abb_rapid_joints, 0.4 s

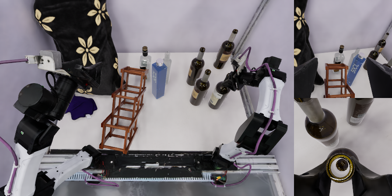R joints -28 88 82 -60 -54 -63, 345 -347 240, 58 62 -54, 74 -67 3, 29. L joints -33 47 88 -31 -15 -8, 213 213 538, 94 -30 16, -33 -93 19, 77. Camera -160 12 968, 49 3 -87, 1 -100 -3
T_ROB_R: MoveAbsJ [-27.6,88.2,81.8,-59.6,-53.6,-63.2], vmax, fine, tool0;
T_ROB_R: g_MoveTo 29.4;
T_ROB_L: MoveAbsJ [-32.7,47.2,88.0,-31.2,-14.6,-8.4], vmax, fine, tool0;
T_ROB_L: g_MoveTo 76.9;

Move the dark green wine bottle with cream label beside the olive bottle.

T_ROB_R: MoveAbsJ [-29.1,88.7,83.9,-67.6,-54.4,-66.6], vmax, fine, tool0;
T_ROB_R: g_MoveTo 84.2;
T_ROB_L: MoveAbsJ [-21.4,47.8,85.3,-35.9,11.5,-1.1], vmax, fine, tool0;
T_ROB_L: g_MoveTo 58.6;
